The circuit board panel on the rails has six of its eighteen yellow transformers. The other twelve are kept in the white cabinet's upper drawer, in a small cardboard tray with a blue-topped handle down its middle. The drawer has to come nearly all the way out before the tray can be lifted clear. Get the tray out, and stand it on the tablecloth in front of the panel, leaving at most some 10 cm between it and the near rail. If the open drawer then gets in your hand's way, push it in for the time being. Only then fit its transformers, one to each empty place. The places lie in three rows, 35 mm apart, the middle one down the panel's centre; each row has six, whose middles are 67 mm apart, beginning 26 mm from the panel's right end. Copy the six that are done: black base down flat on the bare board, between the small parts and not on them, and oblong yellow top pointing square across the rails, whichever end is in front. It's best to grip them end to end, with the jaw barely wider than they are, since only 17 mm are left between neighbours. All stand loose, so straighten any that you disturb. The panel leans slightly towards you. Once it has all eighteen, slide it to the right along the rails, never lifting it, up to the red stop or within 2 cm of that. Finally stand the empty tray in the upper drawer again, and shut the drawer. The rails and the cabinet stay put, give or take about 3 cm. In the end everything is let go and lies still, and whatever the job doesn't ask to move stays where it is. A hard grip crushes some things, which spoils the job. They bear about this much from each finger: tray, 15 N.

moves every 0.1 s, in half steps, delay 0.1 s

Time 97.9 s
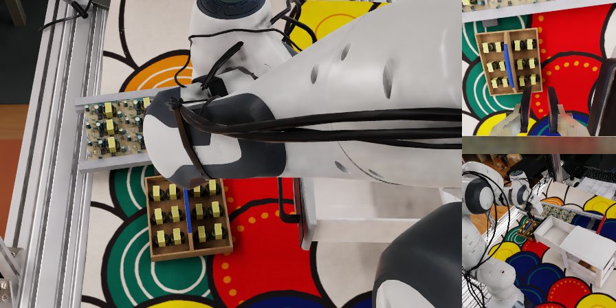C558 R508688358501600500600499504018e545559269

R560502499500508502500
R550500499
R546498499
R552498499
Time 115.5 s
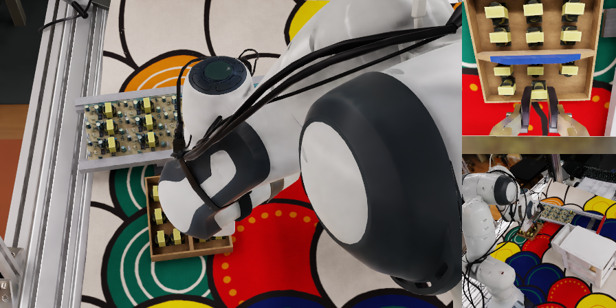C558 R501715360500600501488499599017e541570293

R531432535500498500490
R539472547502498500504
R543504555
R529502539502498500500
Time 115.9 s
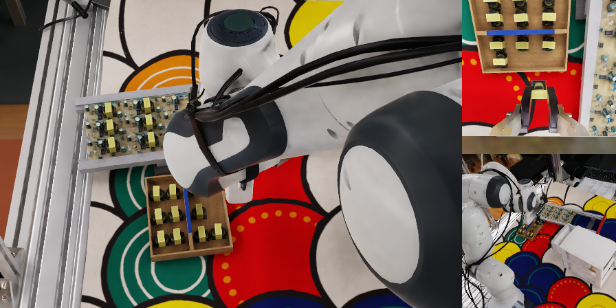C558 R509706369500600502488498599017e544566288

R525492538502498500500
R529494541504498500500
R547496559
R535500541502498500500
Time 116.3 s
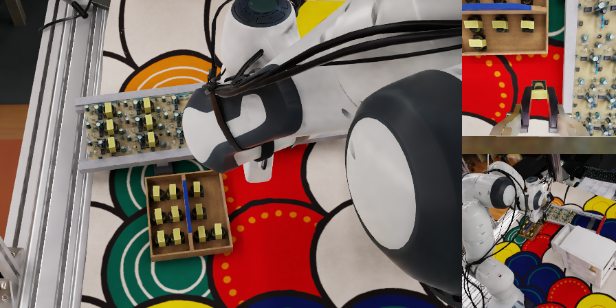C558 R516705379499600505487495599017e547568292

R525500536502496500500
R529496543
R547494561504498500500
R533500541
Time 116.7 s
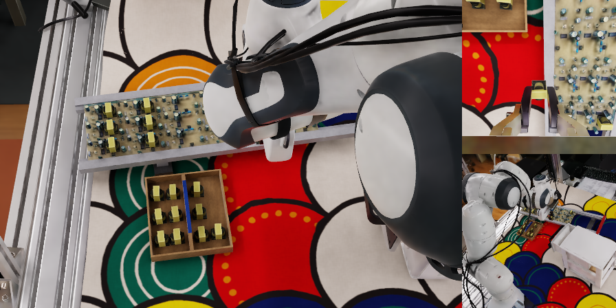C558 R524704388499600507485493599017e549570295

R523498534502498502490
R527496543
R547494563504498502504
R533500541
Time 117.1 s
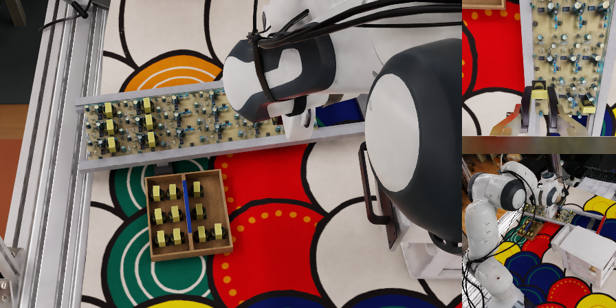C558 R529703396499600508485491598017e551573299

R521506532
R519508534502498500500
R531510547
R527512537
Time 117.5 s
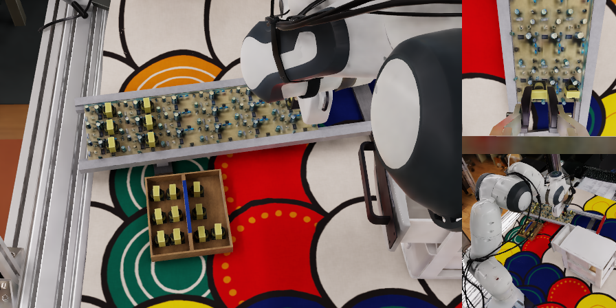C558 R535704404498599510484490598017e554576303

R512504518
R502510508
R500518502
R500522504
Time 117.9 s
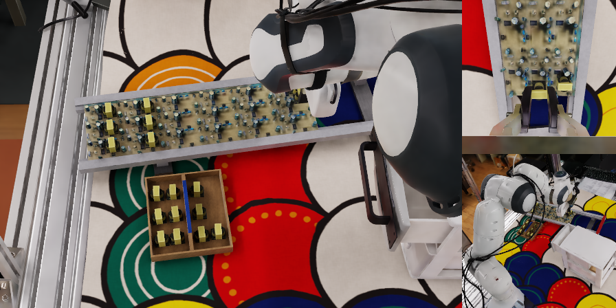C558 R538706408498599510483490598017e555579306

R500518506
R500512504
R500512502
R500514504502500500490
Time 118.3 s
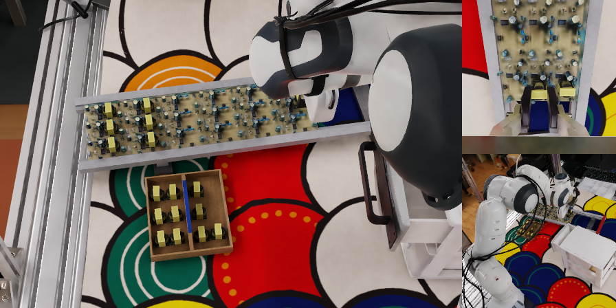C558 R538710408498600510483490598017e555581308

R500512504
R500508502502500500504
hold
R500500502500500500490
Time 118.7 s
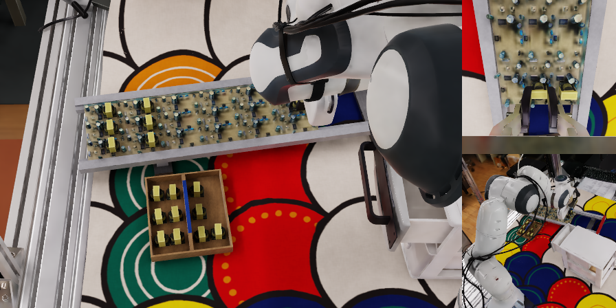C558 R538712409498599511483489598017e555582309

hold
R500500500500500500504
R500500500500500500514
R500500500500500500505
